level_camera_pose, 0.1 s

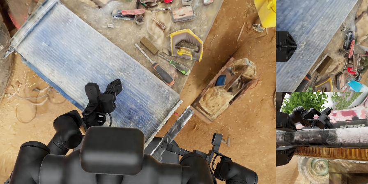R 105 1373 17, -94 0 35, 0 100 -1, 38. L -88 1372 278, 32 66 68, 94 -33 -13, 0. Camera 1429, 0 98 17, 100 0 0
R526843254406500535500600499038 L478843320532566568594467487000

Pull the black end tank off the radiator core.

R526843254406500534500600499000 L477844320532567567594468487000
